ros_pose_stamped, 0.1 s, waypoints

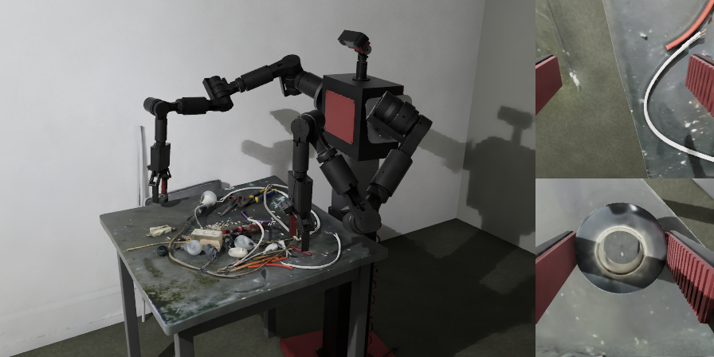R 675 -246 56, 8 -1 -100, -60 -80 -5, 63. L 372 453 132, -1 -3 -100, -3 -100 3, 86. Camera 939 1739 850, -32 -88 -34, -94 34 0
right_pose: {position: {x: 0.6748, y: -0.2465, z: 0.0563}, orientation: {x: -0.948, y: 0.316, z: -0.041, w: 0.010}}
right_gripper: {position: 0.0629}
left_pose: {position: {x: 0.3718, y: 0.4526, z: 0.1315}, orientation: {x: 1.000, y: -0.013, z: -0.005, w: 0.014}}
left_gripper: {position: 0.0856}

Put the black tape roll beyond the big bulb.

right_pose: {position: {x: 0.6748, y: -0.2464, z: 0.0481}, orientation: {x: -0.948, y: 0.314, z: -0.040, w: 0.012}}
right_gripper: {position: 0.0562}
left_pose: {position: {x: 0.3715, y: 0.4524, z: 0.1315}, orientation: {x: 1.000, y: -0.014, z: -0.005, w: 0.014}}
